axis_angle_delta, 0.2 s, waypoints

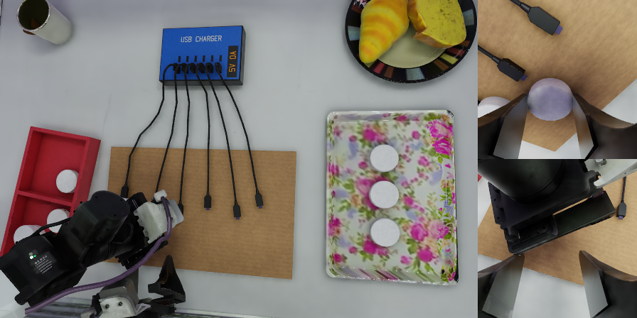R 173 78 69, 89 25 -38, 27 -96 0, 65. L 230 110 23, 17 -28 -95, -84 -54 0, 48. Camera 300 -206 705, 11 19 -98, 2 -98 -19

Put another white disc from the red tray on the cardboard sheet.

right position: 0.0 0.0 0.0; rotation: 0.94 -0.22 -0.26 0.1; gripper: 6.6
left position: 0.0 0.0 0.0; rotation: -0.23 -0.46 -0.86 0.4; gripper: 3.4
